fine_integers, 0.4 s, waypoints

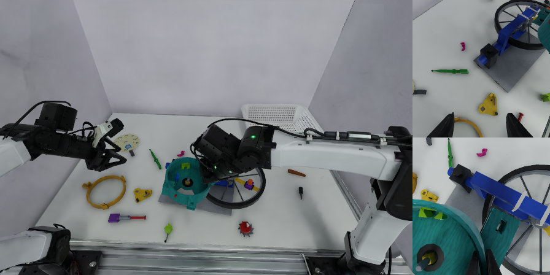R 209 -1 189, 48 32 -82, 37 -92 -14, 8. L 249 280 212, 44 -60 -67, -81 -58 -1, 48. Camera -174 11 666, 75 0 -66, 2 -100 2
20896,-109,18926,-27437,-4725,-8032,828,24889,28020,21170,22905,-11858,10312,4814

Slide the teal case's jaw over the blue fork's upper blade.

21528,-2646,15344,-28923,-5522,-7843,0,24776,28093,20994,22988,-11824,10170,4814
